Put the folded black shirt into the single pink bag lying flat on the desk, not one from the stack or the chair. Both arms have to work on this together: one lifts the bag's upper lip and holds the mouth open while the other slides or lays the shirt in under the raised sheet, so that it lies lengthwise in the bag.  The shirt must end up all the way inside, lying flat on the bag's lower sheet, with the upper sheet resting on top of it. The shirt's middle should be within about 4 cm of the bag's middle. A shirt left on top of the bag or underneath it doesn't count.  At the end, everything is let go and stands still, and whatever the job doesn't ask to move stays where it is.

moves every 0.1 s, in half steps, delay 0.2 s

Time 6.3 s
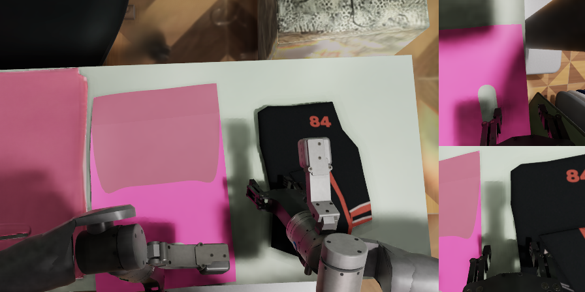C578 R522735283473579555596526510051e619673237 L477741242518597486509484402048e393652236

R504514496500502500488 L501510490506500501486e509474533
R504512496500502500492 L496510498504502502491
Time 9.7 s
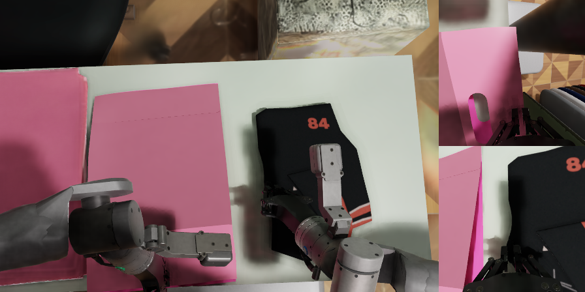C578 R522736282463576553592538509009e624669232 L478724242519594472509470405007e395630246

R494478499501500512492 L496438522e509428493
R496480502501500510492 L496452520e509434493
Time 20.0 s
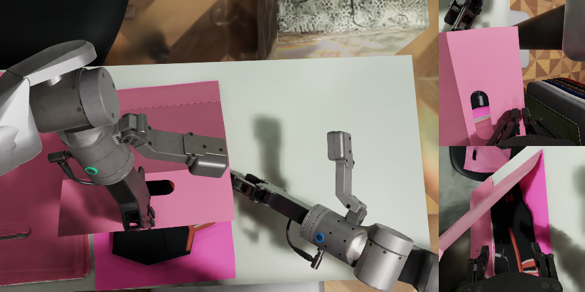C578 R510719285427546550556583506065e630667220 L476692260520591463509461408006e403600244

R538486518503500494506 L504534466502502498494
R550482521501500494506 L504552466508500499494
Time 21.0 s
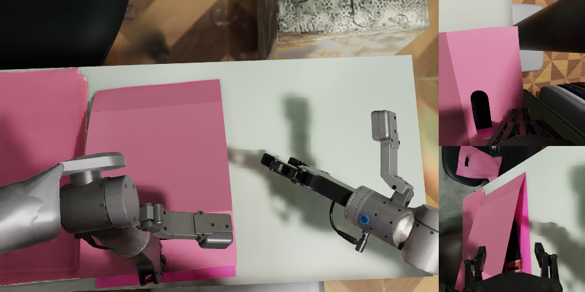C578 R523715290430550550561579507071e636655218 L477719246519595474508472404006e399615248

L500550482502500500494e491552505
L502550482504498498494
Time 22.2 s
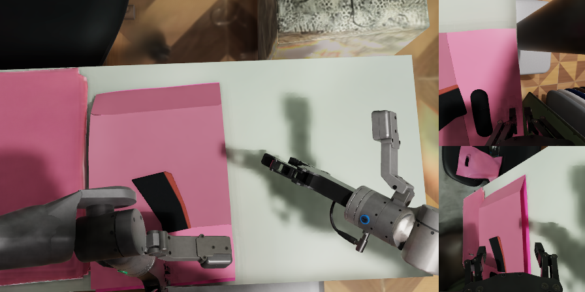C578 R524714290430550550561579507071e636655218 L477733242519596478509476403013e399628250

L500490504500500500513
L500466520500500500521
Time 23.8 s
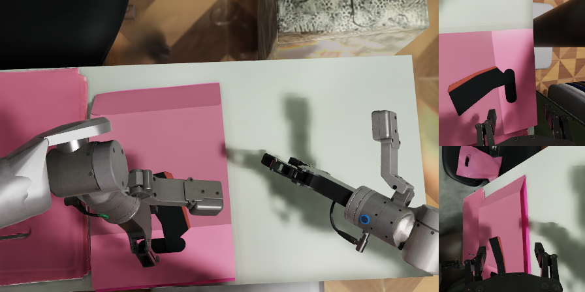C578 R524714290430550550561579507071e636655218 L474713259519596477508475403071e398614245

L497492514
L497496508
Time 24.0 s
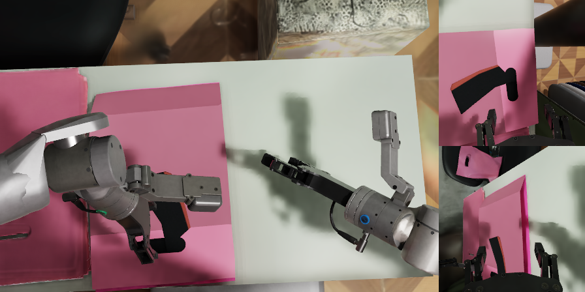C578 R524714290430550550561579507071e636655218 L474712260519596477508475403071e398614245

hold
hold
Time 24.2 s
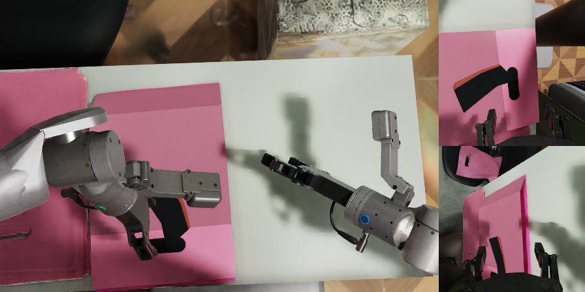C578 R524714290430550550561579507071e636655218 L473711262519596478509476403071e398613245

hold
hold
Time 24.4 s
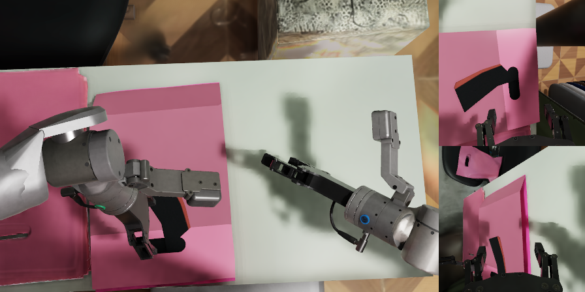C578 R524714290430550550561579507071e636655218 L473711262519596477509476403071e398613245

hold
hold
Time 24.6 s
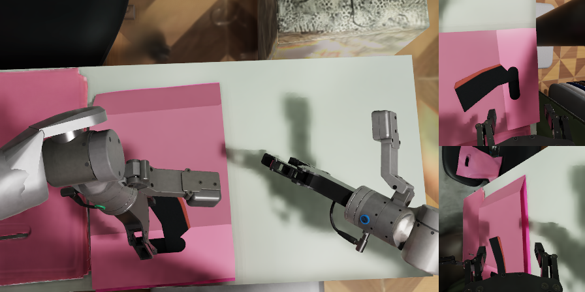C578 R524714290430550550561579507071e636655218 L473711262519596478509476403071e398613245

hold
hold
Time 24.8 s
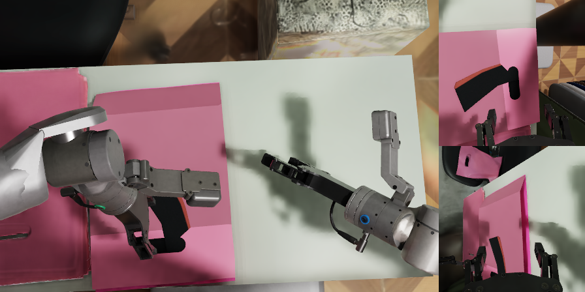C578 R524714290430550550561579507071e636655218 L473711262519596478508476403071e398613245

hold
hold
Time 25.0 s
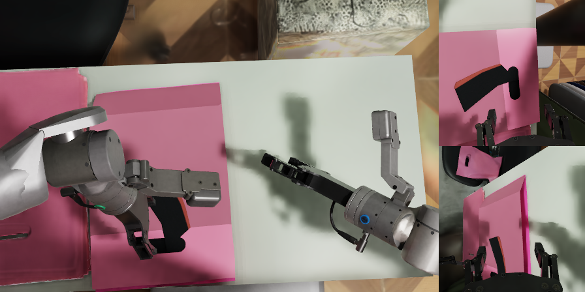C578 R524714290430550550561579507071e636655218 L473711262519596478508476403071e398613245

hold
hold
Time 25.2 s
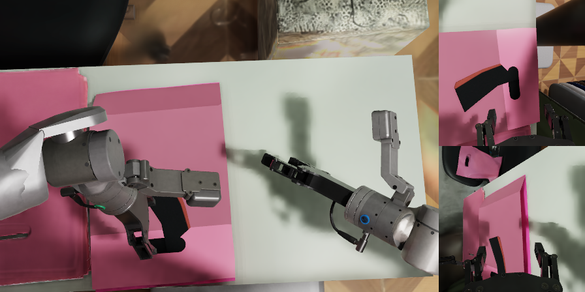C578 R524714290430550550561579507071e636655218 L473711262519596478508476403071e398613245

hold
hold
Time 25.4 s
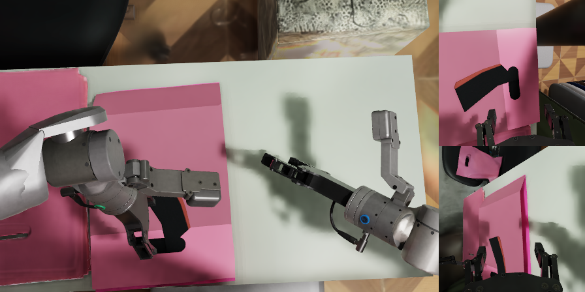C578 R524714290430550550561579507071e636655218 L473711262519596478508476403071e398613245

done
